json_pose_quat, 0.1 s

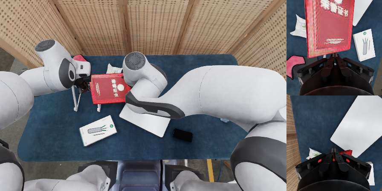R 489 69 150, 18 10 -98, -96 -18 -20, 1. L 458 317 153, -4 -8 -100, -98 -18 5, 1. Camera 155 -5 857, 37 2 -93, 5 -100 0
{"right": {"position": [0.489, 0.069, 0.150], "rotation": [0.097, -0.767, 0.633, -0.037], "gripper": 0.001}, "left": {"position": [0.458, 0.317, 0.153], "rotation": [0.044, 0.768, -0.639, 0.012], "gripper": 0.001}}

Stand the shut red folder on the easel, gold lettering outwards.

{"right": {"position": [0.479, 0.138, 0.159], "rotation": [0.130, -0.761, 0.634, -0.054], "gripper": 0.000}, "left": {"position": [0.450, 0.359, 0.160], "rotation": [0.021, 0.762, -0.647, 0.037], "gripper": 0.000}}
